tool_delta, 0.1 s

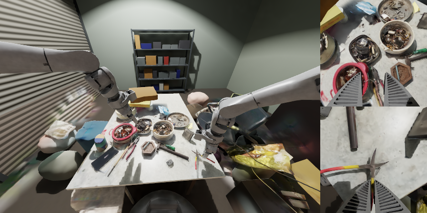R 297 623 344, 0 100 0, 47 0 88, 6. L -185 413 478, 12 93 36, 77 14 -62, 54. Base. Camera 665, 0 54 84, 100 0 0

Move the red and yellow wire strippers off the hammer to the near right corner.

R498500510500500500495 L500500500500500500501 B500500500
